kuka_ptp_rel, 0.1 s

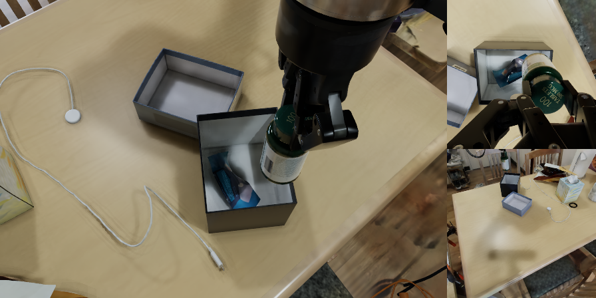R joints 49 31 -31 -84 17 111 52, 632 303 250, 1 1 -100, 57 82 1, 39. Camera 819 393 567, -31 -33 -89, -73 68 1

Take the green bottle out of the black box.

PTP_REL {A1 1.59, A2 -2.06, A3 -0.07, A4 -3.06, A5 -1.11, A6 1.39, A7 1.36}
GRIP(0.8)
